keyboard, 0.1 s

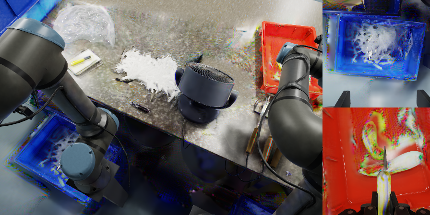R 618 863 633, 4 95 32, 94 7 -32, 18. L -640 1008 493, 0 100 0, 93 0 -37, 88. Camera 1022, 0 88 47, 100 0 0

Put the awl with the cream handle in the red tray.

R> d13 f3 w3 q2 l1 x18 L> x1
